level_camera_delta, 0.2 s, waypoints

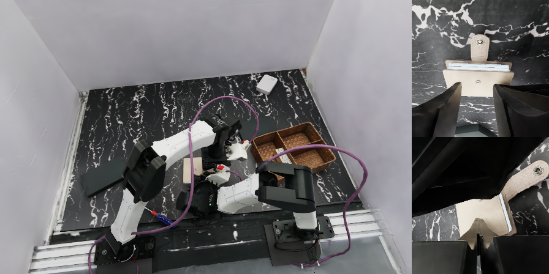R -56 851 364, -10 36 93, 77 62 -15, 0. L -14 823 405, 3 100 2, 9 2 -100, 39. Camera 891, -2 84 54, 100 2 0

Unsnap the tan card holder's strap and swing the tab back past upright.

R505509499497499496500 L498500499500501501499
